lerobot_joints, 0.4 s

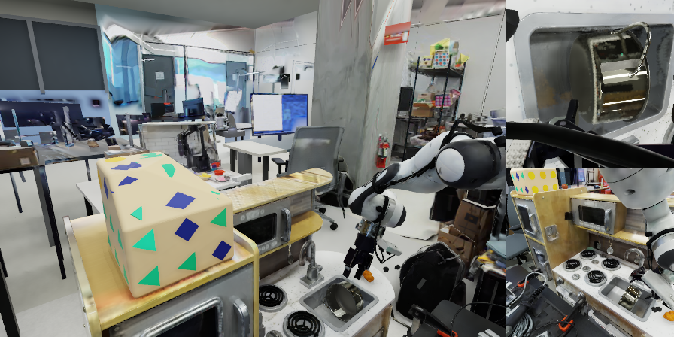R joints -27 66 1 -75 31 123 -49, 617 -206 76, 0 49 -87, -1 87 49, 84. Camera 124 598 737, 78 -57 -27, -59 -81 0
{"j1.pos": -27.2, "j2.pos": 66.2, "j3.pos": 0.5, "j4.pos": -75.1, "j5.pos": 31.1, "j6.pos": 123.1, "j7.pos": -48.9, "grip.pos": 100}

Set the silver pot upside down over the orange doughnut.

{"j1.pos": -26.7, "j2.pos": 67.1, "j3.pos": 0.1, "j4.pos": -74.3, "j5.pos": 31.2, "j6.pos": 122.8, "j7.pos": -48.7, "grip.pos": 100}
